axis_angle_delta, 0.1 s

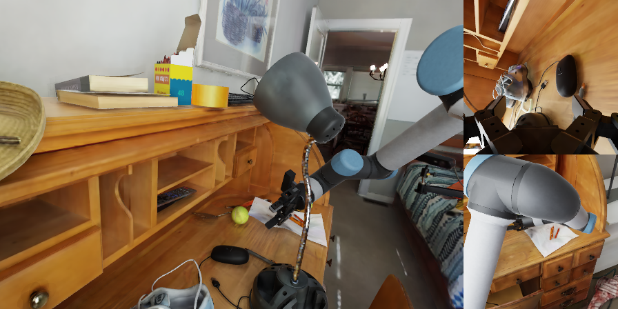R 600 -192 285, 47 81 -34, 16 -46 -87, 85. Camera 459 477 645, 38 -89 -26, -91 -41 10

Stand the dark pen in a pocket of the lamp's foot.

position: 1.6 -1.9 0.2; rotation: 0.11 0.63 -0.77 22.6; gripper: 8.5
